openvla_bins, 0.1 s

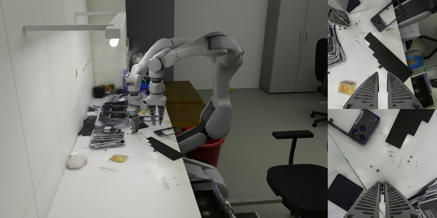R -180 136 1929, 0 94 34, -43 31 -85, 11. L -36 76 1656, 1 92 39, 99 5 -14, 24. Camera 808, 0 -94 -34

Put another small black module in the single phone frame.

128 129 128 128 128 128 22 128 128 128 128 128 128 54
